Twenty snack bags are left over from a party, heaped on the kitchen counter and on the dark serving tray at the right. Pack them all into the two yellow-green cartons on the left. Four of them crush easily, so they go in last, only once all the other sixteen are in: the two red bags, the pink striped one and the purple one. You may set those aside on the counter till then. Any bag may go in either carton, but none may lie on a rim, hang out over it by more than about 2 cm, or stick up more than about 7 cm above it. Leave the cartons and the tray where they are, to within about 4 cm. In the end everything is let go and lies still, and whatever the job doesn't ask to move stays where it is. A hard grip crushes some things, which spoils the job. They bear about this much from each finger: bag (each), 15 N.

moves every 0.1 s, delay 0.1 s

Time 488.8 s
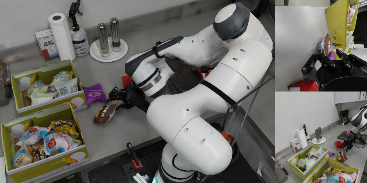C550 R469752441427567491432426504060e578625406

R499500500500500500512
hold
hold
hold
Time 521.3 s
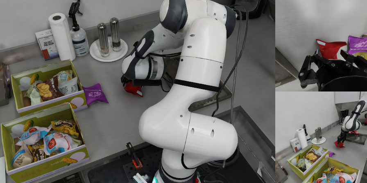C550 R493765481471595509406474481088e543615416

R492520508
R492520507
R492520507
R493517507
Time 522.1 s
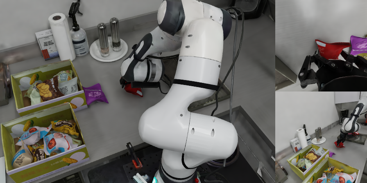C550 R491769482471595510406473481088e542619418

R496509504
R497507503
R498504502
hold
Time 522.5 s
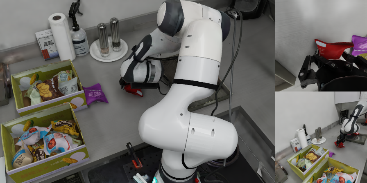C550 R491771483471595510406473481088e542621419

hold
R501498500
R501498499
R501498499
R501498498
R501498498
R501498498
R501498498
R501498498
R501498498
R501498498
R501498498
R501498498
R501498499
hold
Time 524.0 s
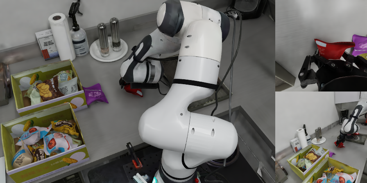C550 R490772483470595510406473481088e542622420

hold
hold
hold
hold
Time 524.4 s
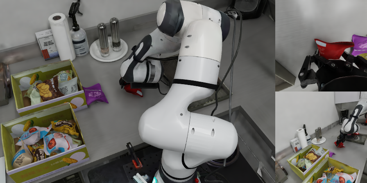C550 R491771483471595510406473481088e542621419

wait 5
R500500500500501500492
R500501500500500500492
R500501500500500500495
hold
hold
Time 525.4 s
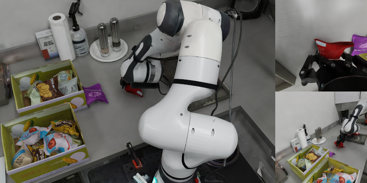C550 R491771483471595510406473481079e542621419

hold
hold
R499500500500500500506
R499500500500500500506
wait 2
R499500500500500500493
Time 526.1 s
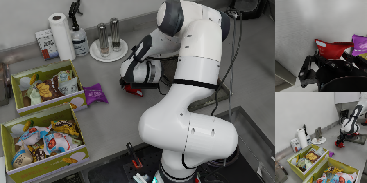C550 R491771483471595510406473481086e542621419

R499500500500500500493
hold
hold
hold
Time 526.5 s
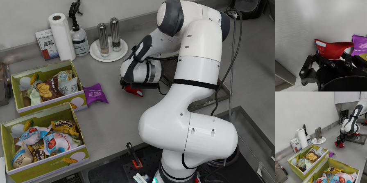C550 R491771483471595510406473481079e542621419

hold
R500500500500500500506
R500500500500500500506
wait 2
R500500500500500500493
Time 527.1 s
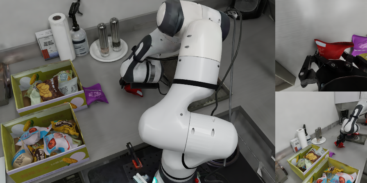C550 R490771483471595510406473481085e542621419

R500501500500500500493
hold
hold
hold
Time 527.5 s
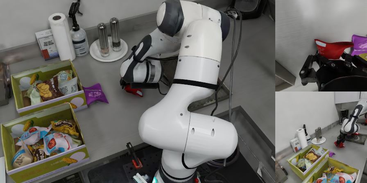C550 R490771483471595510406473481078e542621419

hold
R500500500500500500506
R500500500500500500506
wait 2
R500500500500500500494
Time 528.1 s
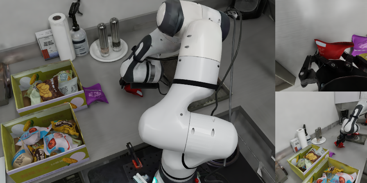C550 R490771483471595510406473481085e542621419

R500500500500500500494
R500500500500500500495
R500500500
hold
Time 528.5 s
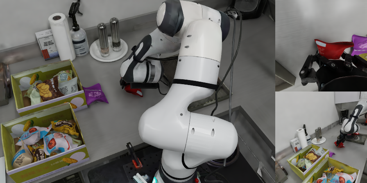C550 R490771483471595510406473481078e542621419

hold
R500500500500500500506
R500500500500500500506
R500500500500500500505
hold
R500500500500500500494
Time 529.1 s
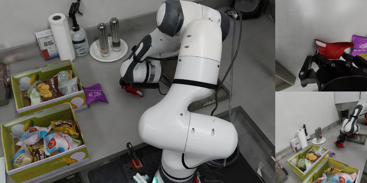C550 R490771483471595510406473481084e542621419

R500500500500500500494
R500500500500500500493
R500500500
hold
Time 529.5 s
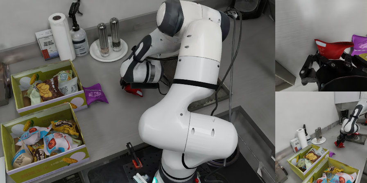C550 R490771483471595510406473481077e542621419

hold
R500500500500500500506
R500500500500500500506
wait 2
R501500500500500500493
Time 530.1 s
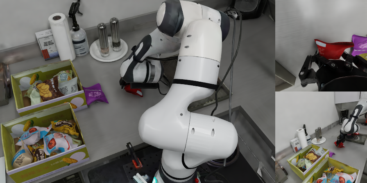C550 R490771483471595510406473481083e542621419

R501500500500500500493
R500500500
R500500500
hold
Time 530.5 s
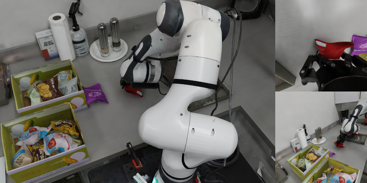C550 R490771483471595510406473481076e542621419

hold
R500500500500500500506
R500500500500500500506
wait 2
R500500500500500500493
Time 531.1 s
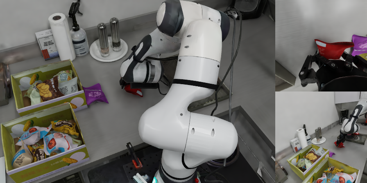C550 R490771483471595510406473481083e542621419

R500500500500500500493
R500500500500500500495
hold
hold
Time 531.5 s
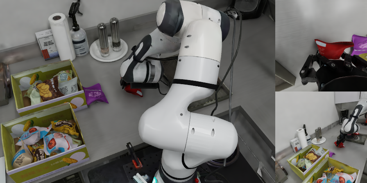C550 R490771483471595510406473481076e542621419

hold
R500500500500500500506
R500500500500500500506
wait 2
R500500500500500500493
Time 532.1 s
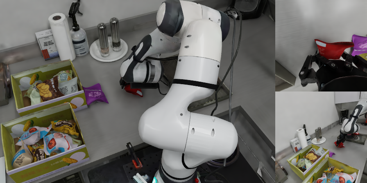C550 R490771483471595510406473481082e542621419

R500500500500500500493
hold
hold
hold
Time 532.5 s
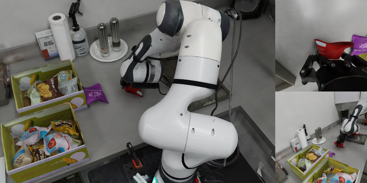C550 R490771483471595510406473481075e542621419

hold
R500500500500500500506
R500500500500500500506
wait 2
R500500500500500500494
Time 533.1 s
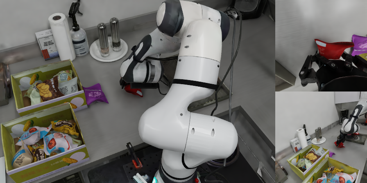C550 R490771483471595510406473481081e542621419

R500501500500500500494
R500501500500500500495
hold
hold
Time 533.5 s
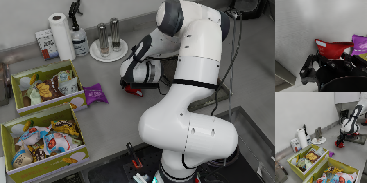C550 R491771483471595510406473481075e542621419

hold
R500499500
R500498500
R500493500
R500489500
R500476500
R500464500
R500455498
R501450496
R503461494
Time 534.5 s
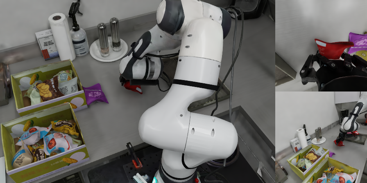C550 R490764485471595511406473480075e542617417

R504473493
R503485492
R502491493
R501494496
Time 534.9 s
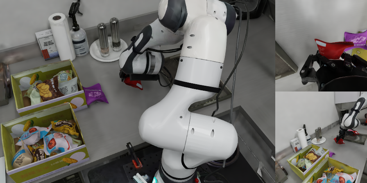C550 R490758484471595511406474480075e542611414

R501496499
R500497501
R499498501
hold
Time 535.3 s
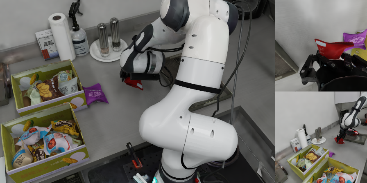C550 R491756483471595510406473481075e543610413

hold
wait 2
R488495500501495499500
R477490499503490498500
R453478498506480496500
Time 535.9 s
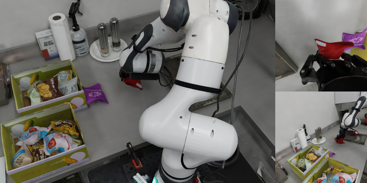C550 R489756483470595510406473480075e542609412

R435469497508472494500
R421462497510466492500
R415458498511463492500
R415457500512461491500
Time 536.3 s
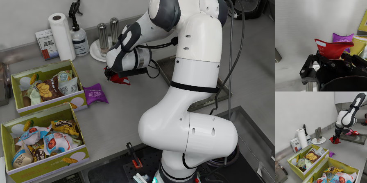C550 R470747480472596509413479455075e534605410

R416458501513460492500
R417459503513460492500
R417461504512460492500
R416462504512460492500
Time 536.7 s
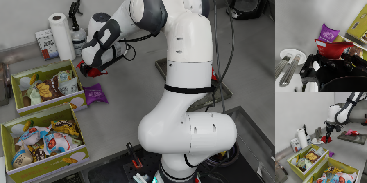C550 R443733478477597510436492424075e521601406

R414462505512460493500
R412463505512460493500
R409465506511460493500
R405472507511460494500
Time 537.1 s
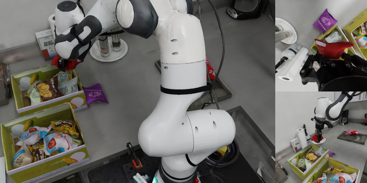C550 R418718476481597513469506405075e511601403

R402479508510460494500
R405501509508468496500
R408520510505475497500
R424550512503484499500
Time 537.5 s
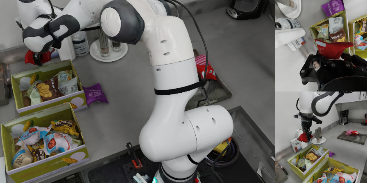C550 R392707473483597516505517402075e499608404

R438572515501490500500
R459589517501494500500
R473595517501496500500e462580506
R483588516502497501500
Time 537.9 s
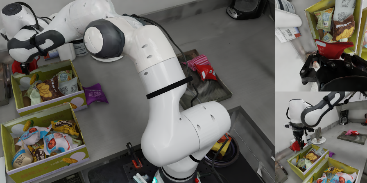C550 R376722473483598515513517402075e487625406

R485578514502497502500
R486553511502497503513
R487532510503496503513
R489517509503496502511
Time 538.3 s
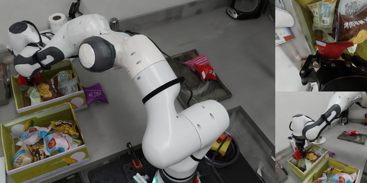C550 R375741474484598514513516402081e481639408

R491511508503496502500
R492511506503496501500
R494514505503496501500
R495514503502497501500
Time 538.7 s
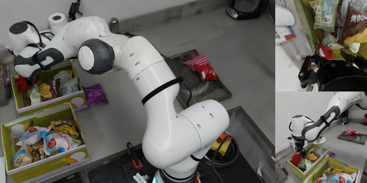C550 R373742476483597515514517402088e481641407

R496511502
R497507502
R498502501
hold
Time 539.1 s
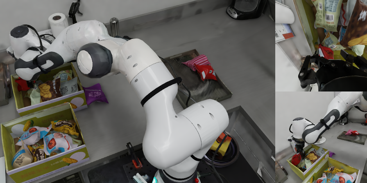C550 R372745477482597516516519403088e479644407

R500499498
R500498498
R501499498
R501499499
R501499499
R501499499
R501499499
R501499499
R501499499
R501499499
R501499499
R501499499
R501499499
R501499499
R501499499
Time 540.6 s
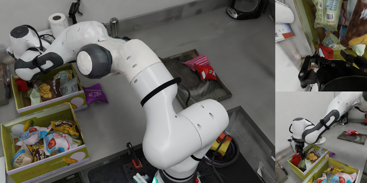C550 R372745477482597516516519403088e479644407

R501499499
R501499499
R501499499
R502486499
R503473499
R515452499500502500500
R528435498499504499500
R539441497497519499500
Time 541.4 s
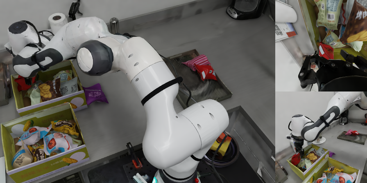C550 R372737478480597517515520403088e481639407

R546453495495533500500
R549470491493543499460
R550482490493547499460
R550488492494549500460
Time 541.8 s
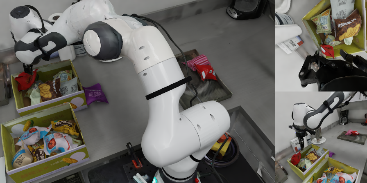C550 R382723478483597517485515402080e488623406

R549490494494550500466
R547491495495550501475
R545492495495550501484
R543494494496550501494
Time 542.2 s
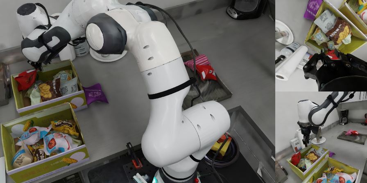C550 R396721477491598516439507421043e491613403

R542496494496550501500
R541497493496550502500
R540498493496549502500
R539498494496549502500
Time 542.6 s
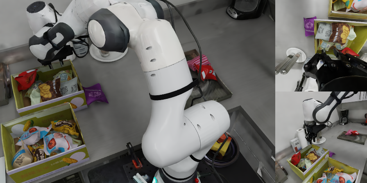C550 R409721477497599513407502462040e494606400

R537499494496549502500
R536501494496549502500
R534502493496549502500
R533505493496549502500
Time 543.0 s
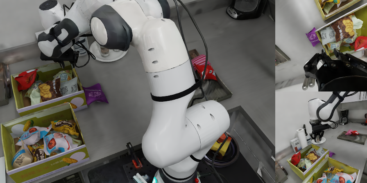C550 R422722476500600508401499513040e497602397

R532507493496548502500
R530511494496549502500
R529515495496549502500
R535533495497534501500
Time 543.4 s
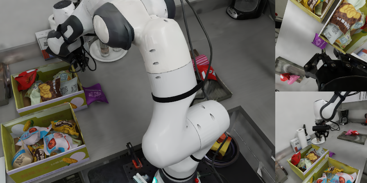C550 R435726475501600501420500561040e500599396

R541551496499519501500
R534568496500508501500
R524580498501504501500
R508574500e482539525
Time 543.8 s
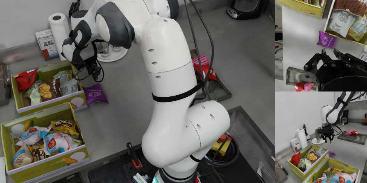C550 R449739474500600499436501577040e501601398

R495563502
R488540504
R484521506501497500500
R483508508501497500500
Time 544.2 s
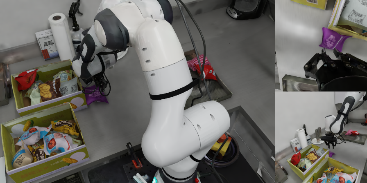C550 R454756472500600499439501579040e499608404

R483503508501497500500
R485503507501497500500
R487505505
R489506504
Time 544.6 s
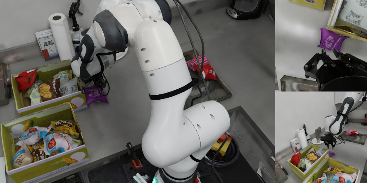C550 R452756473500600500438500579040e498610404

R493506503
R497504502
R501502501
R502499500
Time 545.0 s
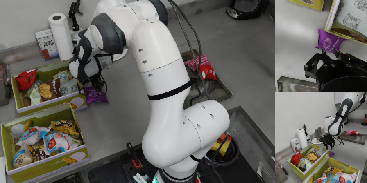C550 R449758474500600501437499578040e496612405

R502498499
R501498499
R501498498
R501498498
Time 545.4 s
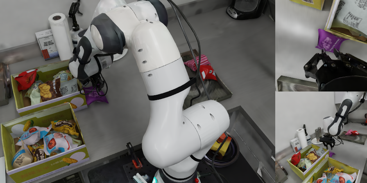C550 R450758474500600500437500577040e496612405

R501498498
R501498498
R501498498
R501498498
R501498498
R501498498
R501498498
R501498498
R501498498
R501498499
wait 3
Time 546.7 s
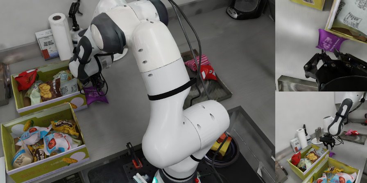C550 R450758474500600500437500577040e496612405

R499504500
R499507500
R499510500
R498512501
R498514502
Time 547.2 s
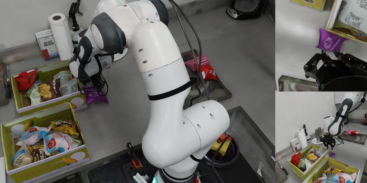C550 R450758473501600500437501577040e496611405

R497517503
R496519503
R496520505
R495520506
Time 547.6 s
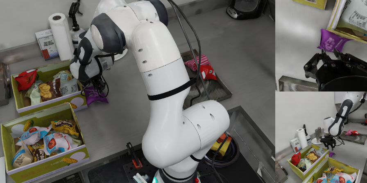C550 R451760472501600498437502577040e496612405

R494520508
R493520510
R492520511502500502500
R492520511503500502500
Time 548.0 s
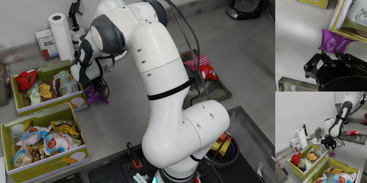C550 R452763471502600498437503577040e495614406

R492520511503500502500
R493519510
R500500500500500500500
hold
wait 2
